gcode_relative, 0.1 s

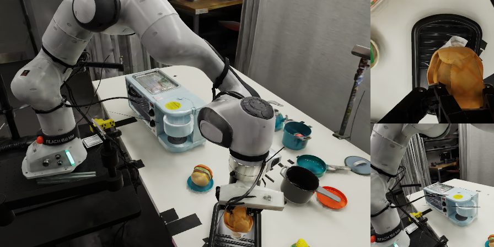R 396 -539 159, 0 1 -100, -84 55 0, 36. Camera 54 -949 805, 34 76 -56, 91 -41 0

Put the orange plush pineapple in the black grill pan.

G91 G1 X0.6 Y0.0 Z-10.2 A0.0 B0.2 C0.2 S0.0
